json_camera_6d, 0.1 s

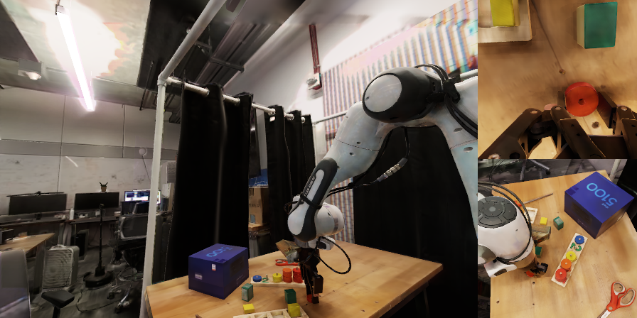R 250 467 656, 4 99 -15, -7 15 99, 35. Camera 392, -4 -99 14
{"arm": {"position": [0.250, 0.467, 0.656], "rotation": [-0.997, 0.031, -0.074, -0.069, 0.149, 0.986], "gripper": 0.035}}

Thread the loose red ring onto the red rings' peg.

{"arm": {"position": [0.249, 0.464, 0.656], "rotation": [-0.997, 0.033, -0.066, -0.060, 0.148, 0.987], "gripper": 0.001}}
